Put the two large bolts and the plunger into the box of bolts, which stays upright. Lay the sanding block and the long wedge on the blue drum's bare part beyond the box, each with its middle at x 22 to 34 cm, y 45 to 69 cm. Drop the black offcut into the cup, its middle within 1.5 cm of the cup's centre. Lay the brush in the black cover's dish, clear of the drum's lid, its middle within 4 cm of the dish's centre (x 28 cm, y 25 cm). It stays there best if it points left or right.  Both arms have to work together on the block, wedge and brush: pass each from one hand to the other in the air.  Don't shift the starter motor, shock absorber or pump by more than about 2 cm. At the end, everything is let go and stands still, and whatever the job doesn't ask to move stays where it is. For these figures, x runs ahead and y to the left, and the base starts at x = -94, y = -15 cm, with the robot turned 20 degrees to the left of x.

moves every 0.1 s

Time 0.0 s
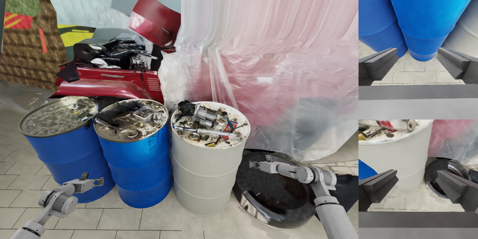C536 R609691413497568573600503501074e616643274 L382706400499570572600502499075e379645261 E500536

R497496496499498499500 L505496497499504501500 B500500498
R495490493498496498500 L513490496499508503500
R492484489496495498500 L518484492498513505494
R490480486495493497500 L524480488496517506494
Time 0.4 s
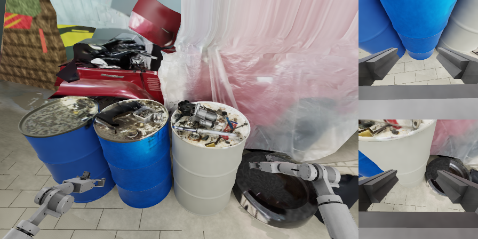C536 R606687408494572569600502507074e617643275 L388701397506572569598507484071e373644261 E500536

R490479484494492496493 L525479487496517506492
R490479484494493496493 L524479488496517507500
R489479485495493497492 L524479488496518507494
R489478485495492497500 L525479487496518506500
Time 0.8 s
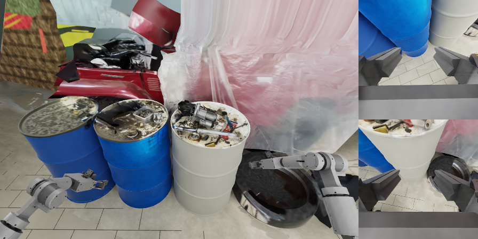C536 R601678401489578561598499518066e620642280 L398693390516578561590515458063e362640266 E500536

R490478484495492496500 L525479487496517506493
R490479485495493496500 L524479488496517506500
R489479485494493497493 L524479488497518506494
R490478485494492497493 L524478488497518507500
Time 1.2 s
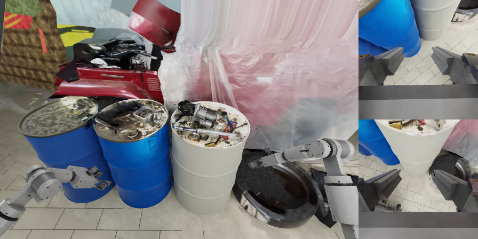C536 R595669394486584553595497530062e621639288 L408684384523583551574519436055e355636276 E500536

R490478485495492496493 L524478488496517507494
R490478484495493496500 L525478488496517506500
R490479484495493497495 L525479488497518506494
R490478485495493497500 L524478488497518507500
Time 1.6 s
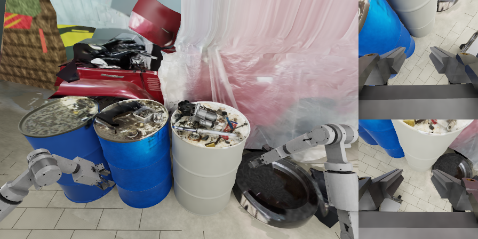C536 R591661387484588545592497540057e621636296 L417676378526587541556521420049e354632288 E500536

R490478485495493496494 L524478487496518507493
R490478485495493496500 L524478488496518506500
R490479484495493497495 L524478488497517506494
R491479485495492497500 L524478488497517506500
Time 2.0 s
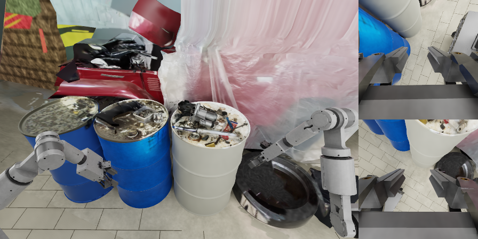C536 R584651379482592534586497552050e618629308 L428666371527593527527520406040e359625305 E500536

R491479484494492496495 L525478488496518506494
R490478484494493496500 L524478488496518507500
R490478485495493497495 L524477488497518507493
R490479485495493497500 L524477488497518506500
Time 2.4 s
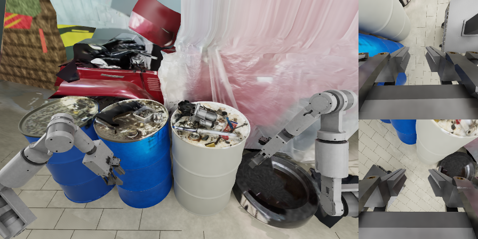C536 R579642372483596524579499562045e614622319 L439657365523596514499515401031e369618320 E500536

R491479485495493497495 L524478487496517506494
R491478485495493497500e496478523 L524478487496517507500
R493483488496495497500e500481518 L519482491498514505500
R496487492498496497500 L514486494499510503500
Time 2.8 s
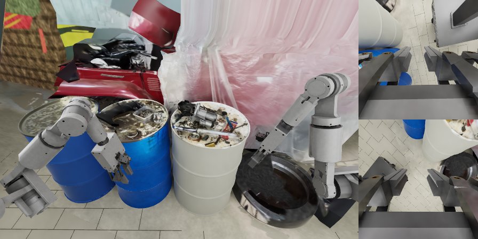C536 R574634366484597515572501569041e611614327 L447649360518598505476509403027e380610331 E500536

R499494497 L506493497499505502500
R501499501 L502498500
R502500501
R503500501
R503500501
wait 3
B505501498
B509502496
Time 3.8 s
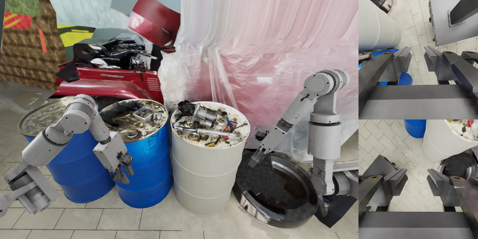C536 R574632366485598515571500570041e610613328 L449648359517599504473508404027e382609333 E500536

B514503495
B518504494
B519505494
B520505494
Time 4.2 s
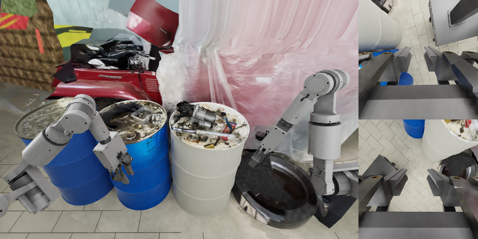C535 R574631363485598515571500570041e610611326 L449646356517599504474508404027e382607329 E500536

B520505494
B519505493
B519505493
B519505493
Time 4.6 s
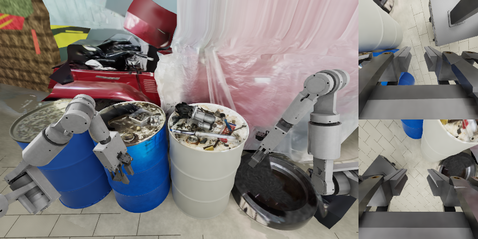C535 R577634367485598515571500571041e613614330 L452649360517599504474508404027e385610333 E500536

B519505493
B520505493
B520505493
B520505494
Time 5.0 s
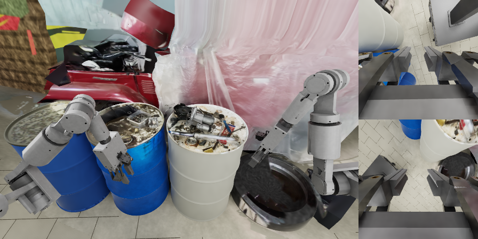C535 R576635363485598515571500570041e612615325 L450650356517599504473508404027e384611329 E500536

B519505493
B519505493
B519505493
B519505493
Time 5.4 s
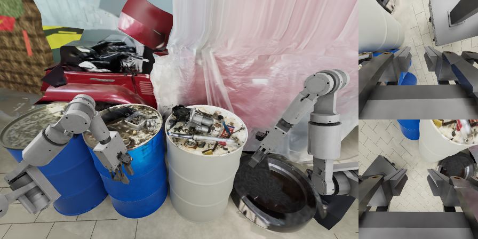C535 R574633365484598515570500571041e611613328 L449648356516599504475508404027e383609328 E500536

B519505493
B519505494
B519505494
B519505494
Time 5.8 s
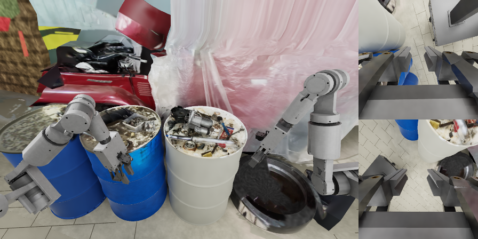C535 R571634364485598515571500570041e607614327 L445649358517599504473508404027e379610331 E500536

B520505493
B520505493
B520505493
B519505493
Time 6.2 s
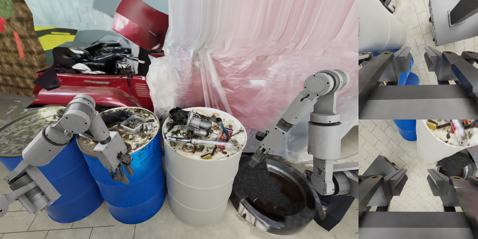C535 R578630365485598515571500570041e614611328 L452646358517599504473508404027e386607331 E500536

B519505493
B519505493
B519505493
B519505493
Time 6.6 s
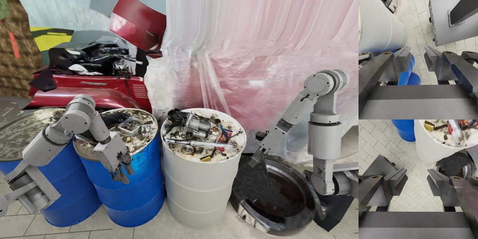C536 R572632362485598515571500570041e609612324 L447647355517599504474508404027e381608328 E500536

B519505493
B519505493
B520505494
B520505493
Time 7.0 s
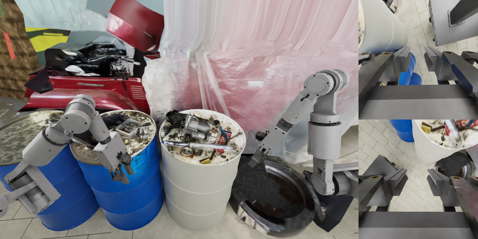C535 R573633364485598515570500571041e609613327 L447648357517599504474508404027e381609329 E500536

B520505493
B519506493
B519506493
B519505493
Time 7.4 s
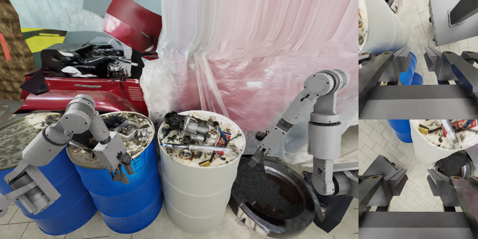C534 R575630367485598515571500571041e612611329 L450646359517599504474508404027e383607332 E500536

B519505493
B519505494
B519505494
B519505493
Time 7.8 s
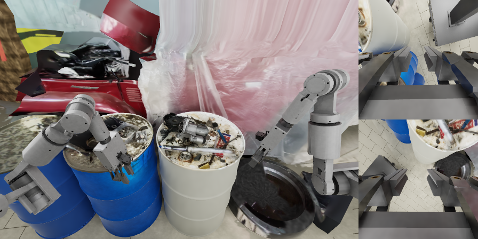C536 R575635364485598515571500570041e611616327 L449651358517599504473508404027e383612331 E500536

B519505493
B519505493
B519505493
B520505493
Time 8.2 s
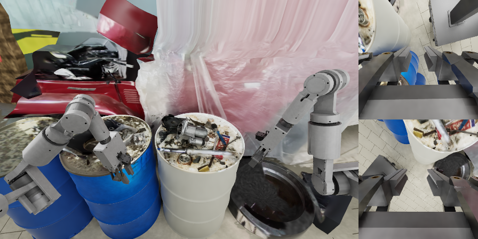C536 R574632364485598515571500571041e610612327 L448648357517599504474508404027e382609330 E500536

B520505493
B520505493
B519505494
B519505494
